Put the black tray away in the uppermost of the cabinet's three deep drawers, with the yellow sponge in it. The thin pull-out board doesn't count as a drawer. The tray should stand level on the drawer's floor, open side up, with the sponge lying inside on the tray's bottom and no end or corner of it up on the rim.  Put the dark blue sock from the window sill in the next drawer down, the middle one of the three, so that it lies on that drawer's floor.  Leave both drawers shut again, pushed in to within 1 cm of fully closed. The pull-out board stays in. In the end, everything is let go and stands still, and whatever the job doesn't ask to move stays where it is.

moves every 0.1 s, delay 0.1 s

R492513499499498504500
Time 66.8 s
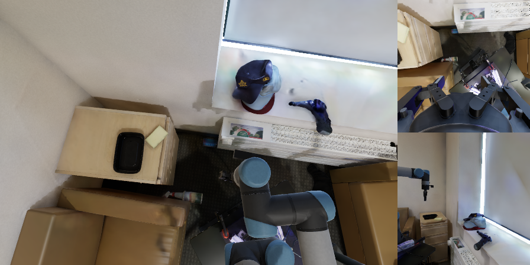C576 R537720258502600496598498480085

R483526499498497509500
R471545498496495515500
R465555497494494518500
R460564496493493521500
R459566496493492522500
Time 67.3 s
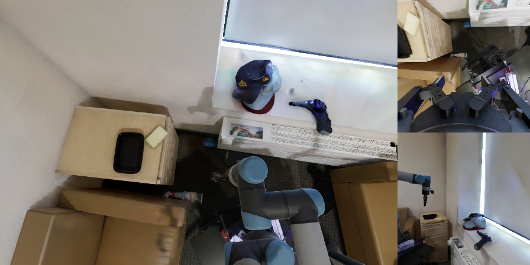C576 R526736257483598491598515486085

R458568495494492522500
R458567495494492522500
R458567494493493522500
R459566495493492522500
R459567494493492522500
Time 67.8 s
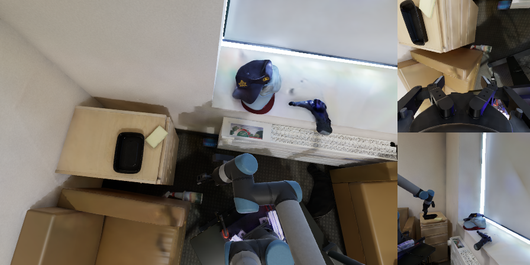C576 R507765256452585479588548495085

R458566494493492522500
R458566493493492522500
R458565493493492522500
R459565493493492522500
R458565494493493522500
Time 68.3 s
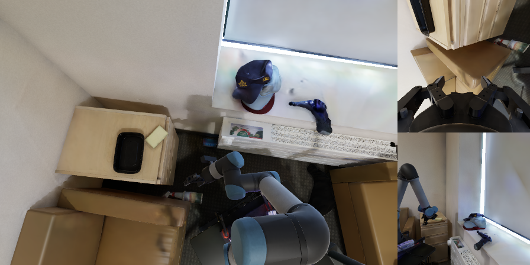C576 R488795255430562464567575498085

R459565494494492522500
R459565494494492522500
R459564494494492522500
R459564494493493522500
R463559495494493520500
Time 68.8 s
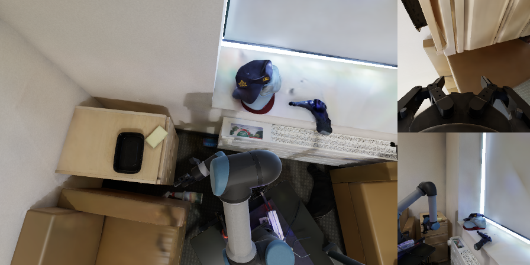C576 R470824254419531450537593497085

R467554495495494518500
R474542495496495515500
R478535495496496512500
R488519496498497507500
R495509496
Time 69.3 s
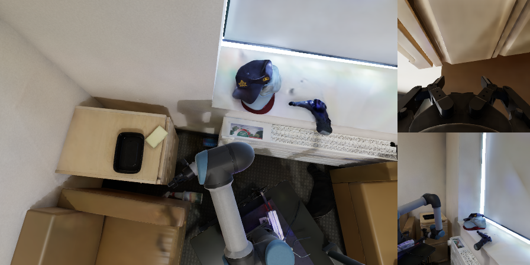C576 R457844253419506442513599492085

R500501497
R500501497
R500501497
R500501497
R500501499
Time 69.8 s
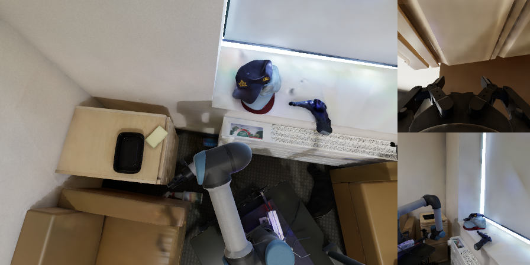C576 R456846252419505441512599492085

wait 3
R494499504
R487499507
R484499508499500499500
R486500506
R489499503
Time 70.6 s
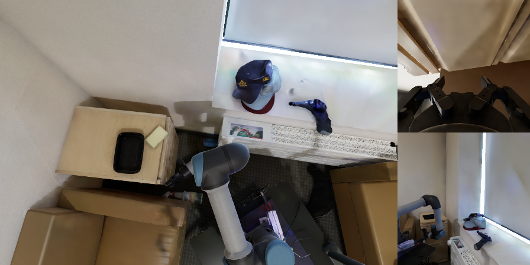C576 R452846254419505441513599491085

R490499502
R493498501
R494497502
R497497501
R497496501
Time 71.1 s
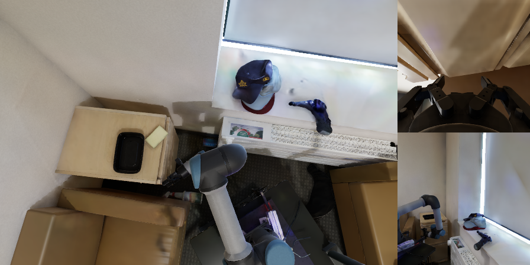C576 R449845254419505441513599491085

R498496502
R498496502
R499497503
R499497503
R499498502
R499498502
hold
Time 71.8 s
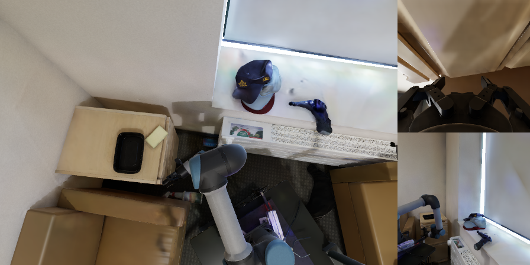C576 R448844254419505441513599491085

hold
hold
R500498501
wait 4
R502499501
R504499500
R508499500
R511499500
R516499499
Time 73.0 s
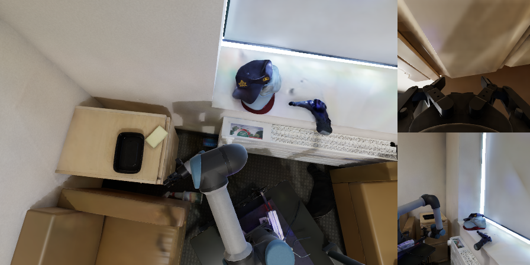C576 R450844254419505441513599491085

R519499498
R524499498
R526499498
R527499498
R525499498
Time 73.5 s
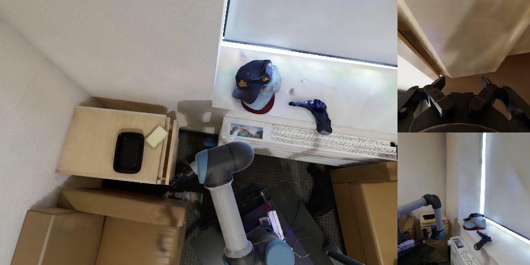C576 R459844253419505441513599491085

R522499498
R518499498
R513499499
R509499500
R505502500
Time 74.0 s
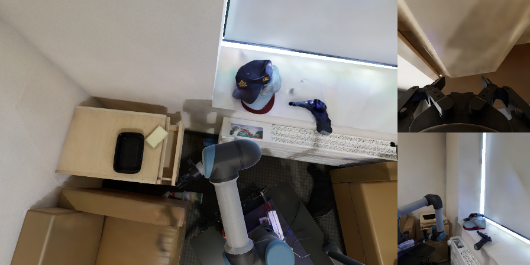C576 R467844253419505441513599491085

R502505500
R501506500
R501506499
R504504496
R507503493
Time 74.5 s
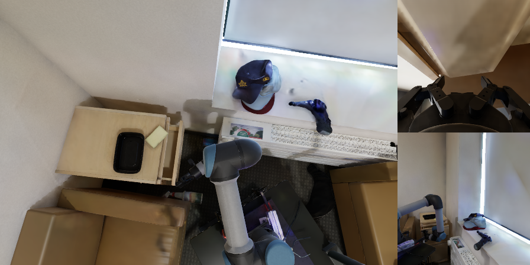C576 R468845253419506441513599492085

R514503488
R519502486
R520502488
R518502491
R510502495
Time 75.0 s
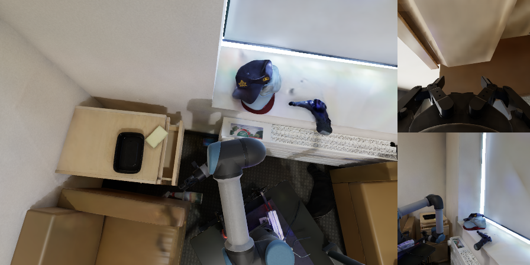C576 R474845249419506441513599492085

R505502496
R501501497
R501501497
R501501497
R501502498
R501501498
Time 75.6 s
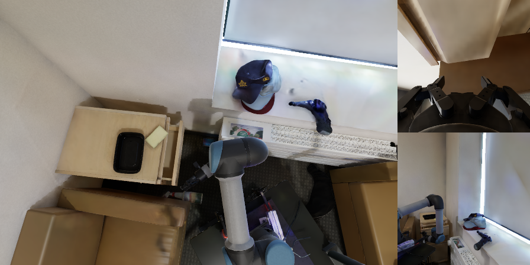C576 R476846249419506441513599491085

R501501498
hold
hold
hold
R502495512503503493500
R503489524505506486500
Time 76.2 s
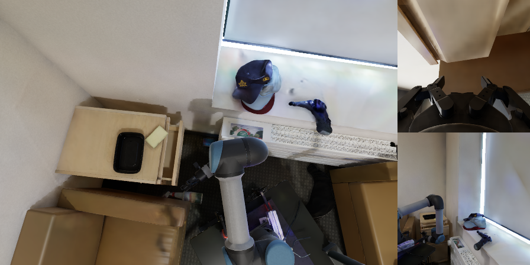C576 R476846249419506441514599491085

R505483536507509480500
R505481539508509479500
R506479542509509477500
R506478544509510476500
R507475550510511473500
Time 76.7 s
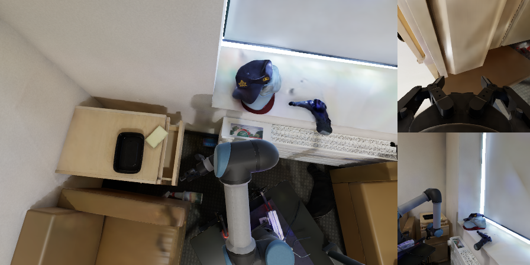C576 R478839264420538454543590499085

R508473554511512470500
R505473554512513468500
R501475551512514468500
R492480543512514467500
R485483539512513467500
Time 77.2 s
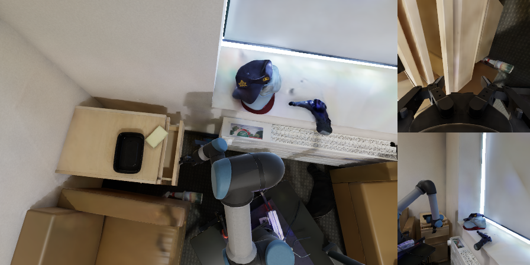C576 R481829287442578479580559499085

R481488533512512468500
R480489532512512469500
R485503522509509479500
R490515514506505488500
R496526504502501497500
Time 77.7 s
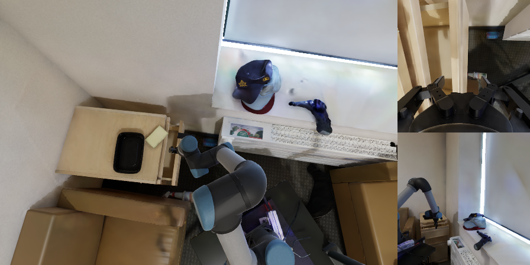C576 R474828301481598501598519490085

R498526502
R505517499
R510507499
R517500498
R519498499
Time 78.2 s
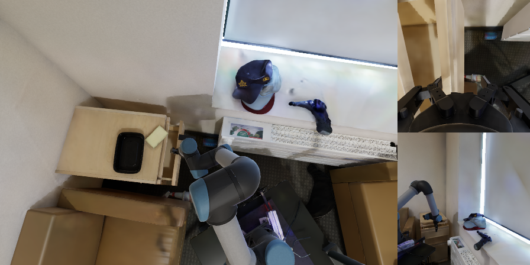C576 R477835301483598502598517490085

R534498497
R545498496
R558498495
R561497494
R564497494
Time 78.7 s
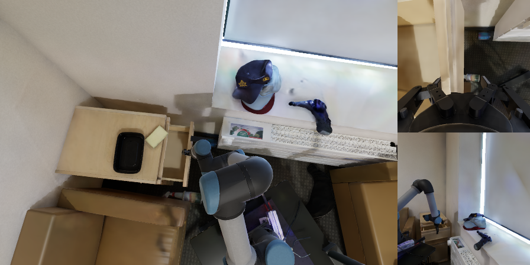C576 R495835299483598502598518490085

R563497494
R554498496
R545498497
R531498498
R523497499
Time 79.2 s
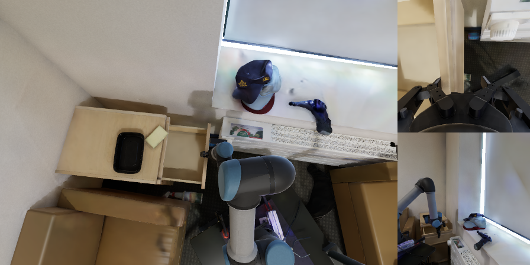C576 R520835296482598501598518490085

R511497500
R505498501
R500498502
R500498502
R500498501
R500498501
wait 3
R495489501
R490480502
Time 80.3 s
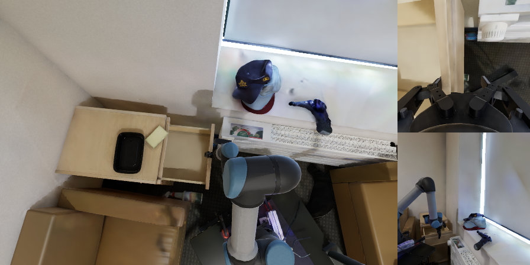C576 R524834296482598502598518490085

R485460502
R483449501
R462450502498499501493
R442461502496498502493
R424472503494498502486
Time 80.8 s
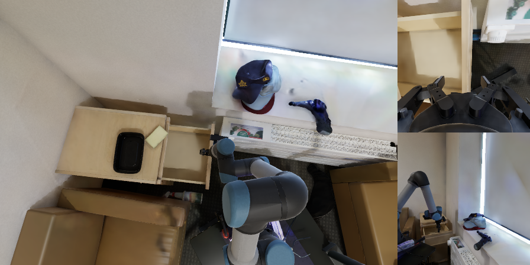C576 R514817297482598500598518490082

R421475503494498502493
R419477504494497502486
R419478503495497503493
R420479502495497503486
R419480502494498503492
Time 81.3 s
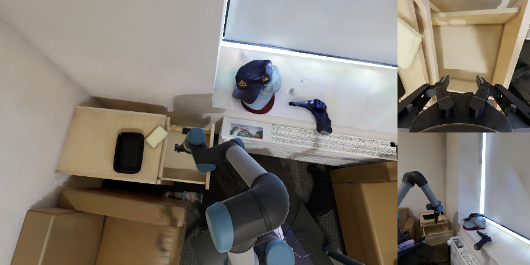C576 R475804299478597491597522492064

R419480502493497502486
R419480502493497502492
R422481501494497502487
R425482501495498502494
R439486501495498502491
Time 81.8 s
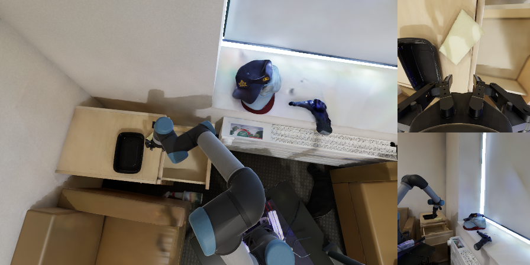C576 R443794301475595482597524494047

R451490500496498501500
R475497499
R488501498
R499504498
R499504498
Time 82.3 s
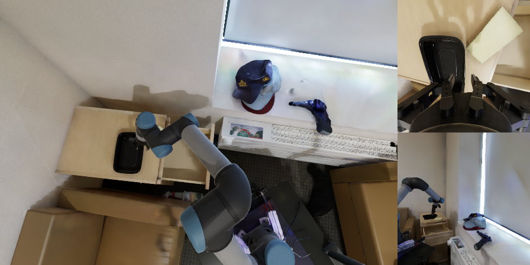C576 R428790301474594478597525495041

R499504498
R499504498
R499502498
R500501499
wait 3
R497514494
R494527489
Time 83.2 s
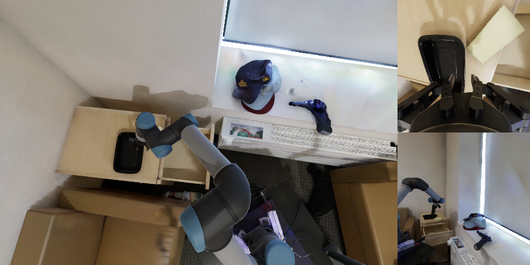C576 R427791301474594477597525495041

R493533488
R493528491
R494525493
R493525493
R496516495499500501460
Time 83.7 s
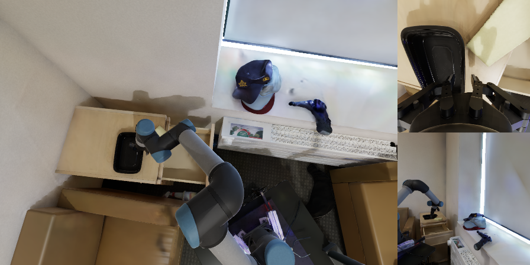C576 R424804297474594477597525495041

R498507497499500501460
R500500499500500501460
R500500500501500500475
R501500500500500500490
R501500500500500499490
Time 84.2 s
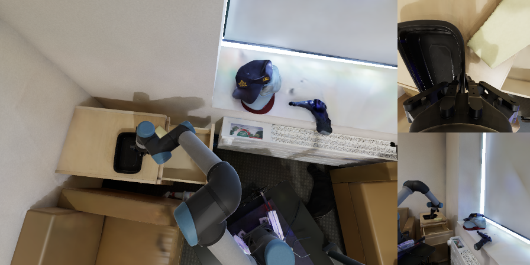C576 R423807296473594477596526495009

R501499501500500500492
R500499501501500500492
R500499501500500500492
hold
hold
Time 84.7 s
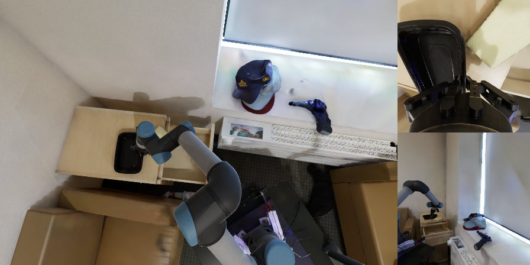C576 R424807296474594477597526494008

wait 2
R500495500
R500489500
R500480500
R500473500
R499474501
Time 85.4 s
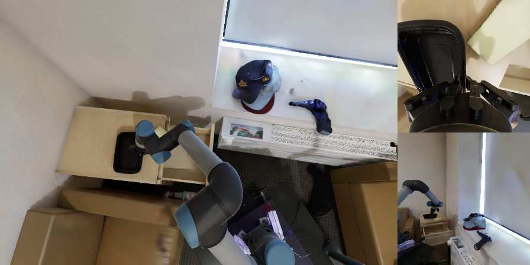C576 R424801295474594477597525494008

R499479501
R499488501
R499493501
R499497501
R499497501
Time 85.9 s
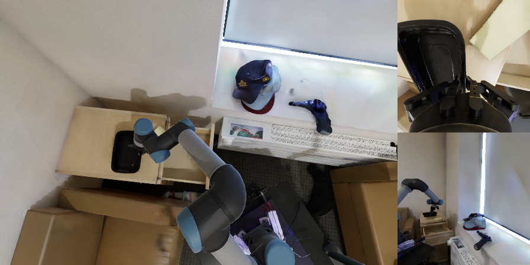C576 R424797296474594477597525494008

R499497501
R499497501
R500498501
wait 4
R516500500
R531499500
R555499501500501500492
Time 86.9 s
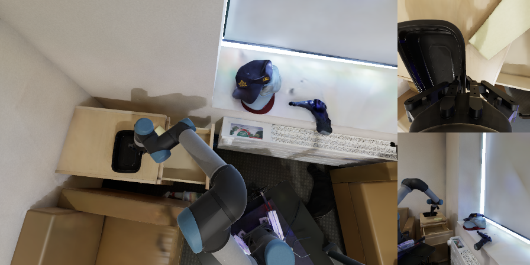C576 R428796296474594477597525494008

R566498502
R577498502500502500492
R578498502500502500492
R579499502500503500492
R579499502
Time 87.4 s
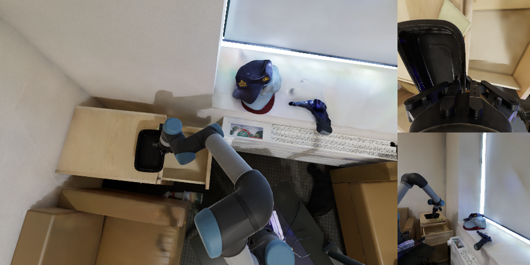C576 R458795296473594478596525492008

R579500501500502500492
R578502501500502500492
R562520501
R546537501
R522555500
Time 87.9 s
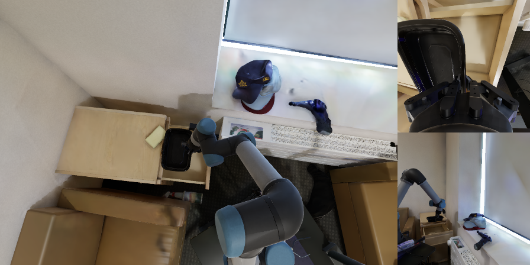C576 R490798297473594479596526489008

R510562499
R498567498
R495567498
R491562498
R489557499
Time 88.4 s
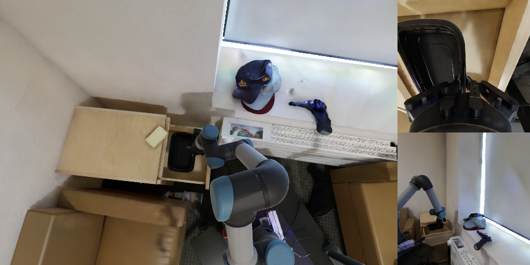C576 R492828298473594479596526489008

R487551498
R487548499
R491542498
R495538498
R499529497
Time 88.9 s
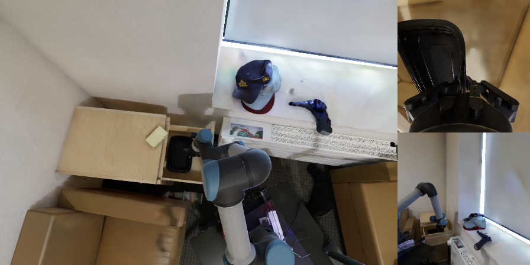C576 R488845299473594479596526489008

R499523497
R499513497499500501522
R499508498499500501522
R500504498499500500522
R500504498500500500512
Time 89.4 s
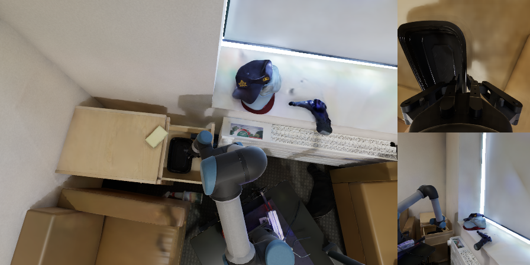C576 R488852298472594479596526489024

R500504497
R500503497
R501502497
R501501498
R500501499
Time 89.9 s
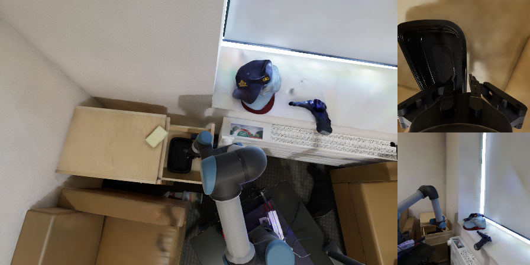C576 R488853298472594479596526489030

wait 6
R502490501
R504479503
R502468503
R499464503
R491454503500501499500
